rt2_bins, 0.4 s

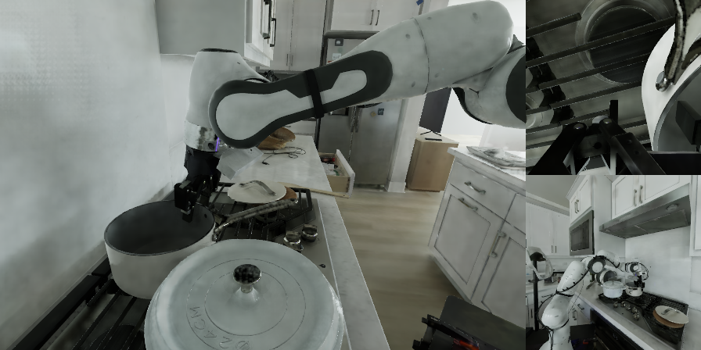R 677 291 127, 20 6 -98, -34 94 -1, 53. Camera 214 589 425, 62 -70 -36, -74 -67 4

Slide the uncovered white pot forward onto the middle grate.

0 127 128 128 128 128 128 97
